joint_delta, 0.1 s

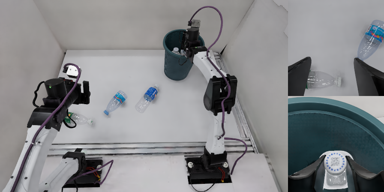R joints 7 129 115 -10 19 5, 640 -270 206, 91 -20 -37, -20 -98 5, 28. L joints -6 51 54 -33 1 5, 288 283 245, 86 -9 -51, -14 -99 -6, 67. Camera -108 11 854, 52 -2 -86, -2 -100 1

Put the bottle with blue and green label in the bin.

R500504504493498499472 L500500500500500500499
